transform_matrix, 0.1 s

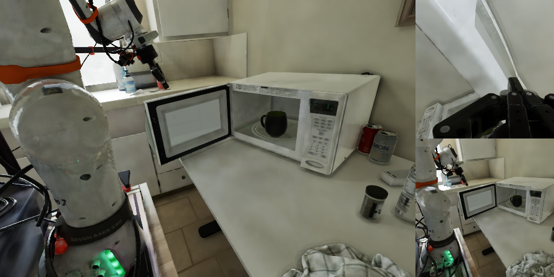R 289 476 340, 35 -10 -93, 31 95 2, 0. Camera 92 -384 468, 36 84 -42, 90 -43 -9
matrix: -0.882 0.313 0.351 0.289 0.298 0.950 -0.097 0.476 -0.364 0.019 -0.931 0.340; gripper: 0.000

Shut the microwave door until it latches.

matrix: -0.884 0.345 0.316 0.295 0.323 0.938 -0.122 0.474 -0.339 -0.006 -0.941 0.292
